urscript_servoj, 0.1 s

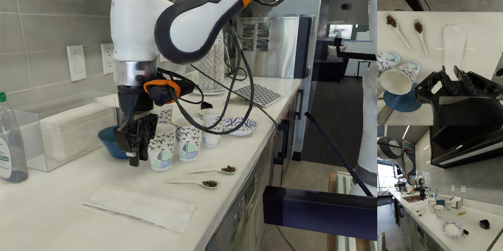R joints 12 11 18 -118 -5 130 34, 509 283 97, 1 0 -100, 0 100 0, 34. Camera 153 798 374, 39 -87 -31, -91 -41 0
servoj([0.2018, 0.1919, 0.3155, -2.0666, -0.0888, 2.2716, 0.5853])
rq_move(158)

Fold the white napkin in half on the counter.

servoj([0.2098, 0.1395, 0.3321, -1.9189, -0.0656, 2.0568, 0.5777])
rq_move(140)
